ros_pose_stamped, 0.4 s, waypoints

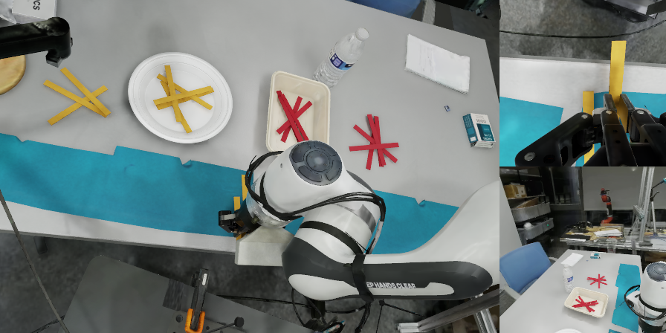R 336 63 38, -3 -1 -100, -32 95 0, 11. Camera 53 246 865, 45 -17 -88, 27 -91 31
pose: {position: {x: 0.3357, y: 0.0629, z: 0.0378}, orientation: {x: 0.162, y: -0.987, z: 0.002, w: 0.017}}
gripper: {position: 0.0113}

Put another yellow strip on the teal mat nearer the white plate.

pose: {position: {x: 0.3578, y: 0.0726, z: 0.0249}, orientation: {x: 0.169, y: -0.986, z: 0.000, w: 0.000}}
gripper: {position: 0.0000}
